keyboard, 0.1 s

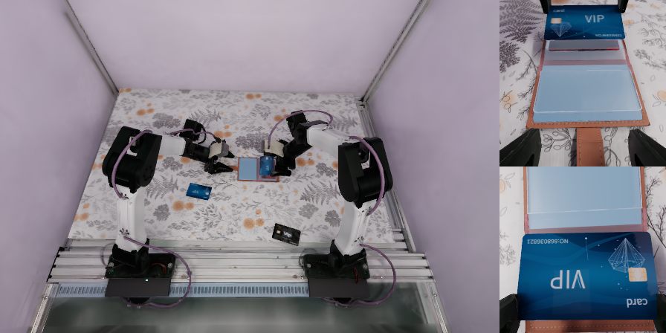R 122 803 466, -48 88 0, 6 3 100, 84. L -39 812 474, 89 45 -5, -5 -1 -100, 58. Camera 850, 4 87 49, 100 -4 0

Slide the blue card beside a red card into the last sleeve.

R> a3 f1 s1 e2 l1 x4 L> d5 f4 s1 j1 x1
